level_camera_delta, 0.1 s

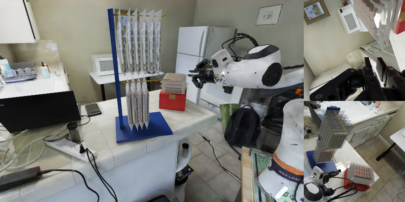R 192 179 702, -44 22 87, -27 89 -36, 16. Camera 466, 0 42 91, 100 0 0

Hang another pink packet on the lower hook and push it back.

R497534530514496483501
